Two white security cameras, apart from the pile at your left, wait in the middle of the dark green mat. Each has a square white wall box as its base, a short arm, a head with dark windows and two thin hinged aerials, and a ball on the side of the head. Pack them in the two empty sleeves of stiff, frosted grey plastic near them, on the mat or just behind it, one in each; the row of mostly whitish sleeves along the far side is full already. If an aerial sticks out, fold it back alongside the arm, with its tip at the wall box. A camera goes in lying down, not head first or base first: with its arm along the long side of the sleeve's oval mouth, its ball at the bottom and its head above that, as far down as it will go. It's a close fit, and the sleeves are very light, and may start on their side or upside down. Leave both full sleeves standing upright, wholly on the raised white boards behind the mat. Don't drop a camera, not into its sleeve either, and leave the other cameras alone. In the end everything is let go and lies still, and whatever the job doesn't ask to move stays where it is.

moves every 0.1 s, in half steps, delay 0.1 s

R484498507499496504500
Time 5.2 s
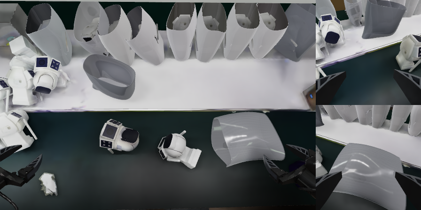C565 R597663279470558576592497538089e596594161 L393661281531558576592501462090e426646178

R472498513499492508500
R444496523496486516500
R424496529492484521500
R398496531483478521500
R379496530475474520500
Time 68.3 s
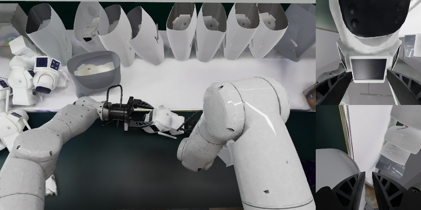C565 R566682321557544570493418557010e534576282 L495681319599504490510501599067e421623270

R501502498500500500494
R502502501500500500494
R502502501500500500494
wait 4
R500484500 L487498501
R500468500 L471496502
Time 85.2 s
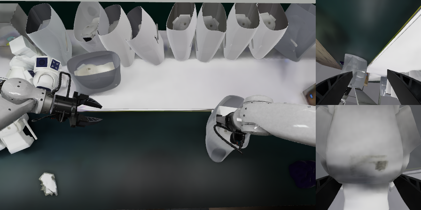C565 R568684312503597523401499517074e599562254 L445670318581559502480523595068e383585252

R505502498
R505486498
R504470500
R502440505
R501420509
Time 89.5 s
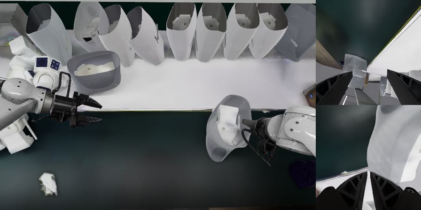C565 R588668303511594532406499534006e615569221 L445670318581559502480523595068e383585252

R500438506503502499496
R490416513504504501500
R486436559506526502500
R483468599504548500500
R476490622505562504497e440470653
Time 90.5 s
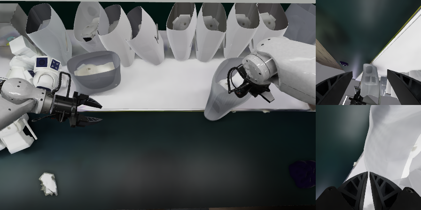C565 R587656336531594514455502589004e592560260 L445670318581559502480523595068e383585252

R481510581506534502497
R485530550506518502497
R492530521504506501497
R491524512
R490516503
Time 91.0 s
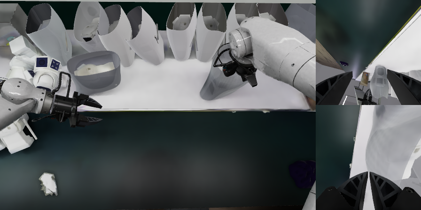C565 R585660350534594509477500597004e578568274 L445670318581559502480523595068e383585252

R491512501
R491510501
R489510500
R489510500
R491510501
R491510501
R490510498
R490510498
R490510498
R491510501
R491510501
R492510499
R490516498
R489522500
R490520498499498502533
R490518498499498502533
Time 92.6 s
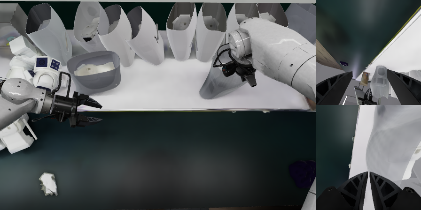C565 R585661350534594509477499597008e578569274 L445670318581559502480523595068e383585252

R491508501499498502523
R492500505501498503505
R492500505
R492500503
R492500503
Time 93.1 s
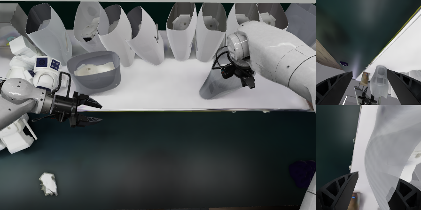C565 R585663350534594508476500597035e578570274 L445670318581559502480523595068e383585252

R489486500
R488474498
R480446496
R475428492
R478430463
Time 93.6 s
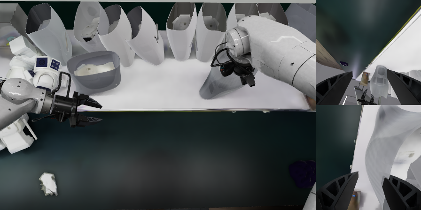C565 R582656349533594508476500597035e579566272 L445670318581559502480523595068e383585252

R487444435
R497460415
R499470414
R500480429
R501486449
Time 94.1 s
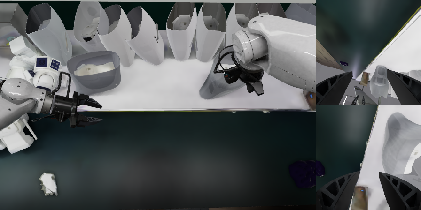C565 R579645333533594509476499597035e587554262 L445670318581559502480523595068e383585252

R501494475e505482483
R504498491e496486494
R504498500
hold
hold
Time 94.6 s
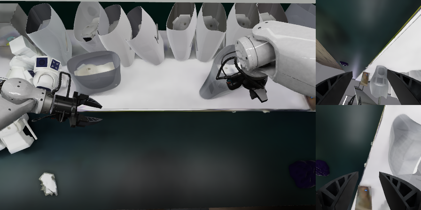C565 R579644328533594508476500597035e589551258 L445670318581559502480523595068e383585252

hold
hold
hold
hold
hold
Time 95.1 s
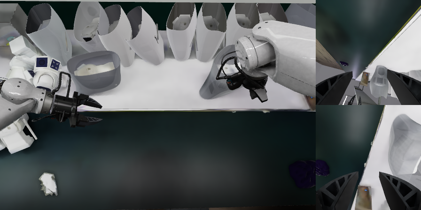C565 R579643328533594508476500597035e589551258 L445670318581559502480523595068e383585252

hold
hold
hold
hold
hold
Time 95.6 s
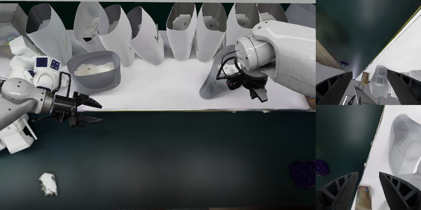C565 R579643328533594508476500597035e589551258 L445670318581559502480523595068e383585252

hold
hold
hold
hold
hold
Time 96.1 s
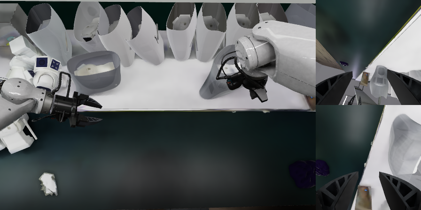C565 R579643328533594508476500597035e589551258 L445670318581559502480523595068e383585252

done
